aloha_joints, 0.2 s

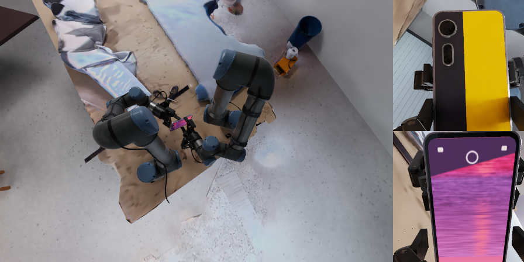R joints 44 -77 -142 -112 44 99, 165 -18 161, 94 6 -33, 31 -49 81, 87. L joints -96 -114 -116 -135 57 56, 169 13 180, -88 -46 6, 31 -49 81, 78. Camera -56 13 1163, 13 -8 -99, -50 -87 0
[-1.679, -1.990, -2.017, -2.350, 0.991, 0.974, 0.89, 0.770, -1.350, -2.483, -1.956, 0.770, 1.722, 1.00]

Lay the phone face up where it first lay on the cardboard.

[-1.679, -1.990, -2.017, -2.350, 0.991, 0.974, 0.44, 0.764, -1.351, -2.485, -1.955, 0.765, 1.720, 0.95]
